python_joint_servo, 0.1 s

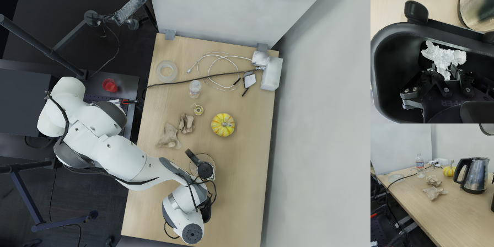R joints -15 38 -22 -92 18 128 28, 578 -390 67, 0 0 -100, 96 28 0, 49. Camera 515 -94 1058, -1 11 -99, 99 11 1
arm.servo_j([-0.264, 0.670, -0.392, -1.601, 0.317, 2.236, 0.492])
arm.gripper.move(0.049)

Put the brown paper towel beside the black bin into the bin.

arm.servo_j([-0.259, 0.667, -0.398, -1.604, 0.315, 2.233, 0.493])
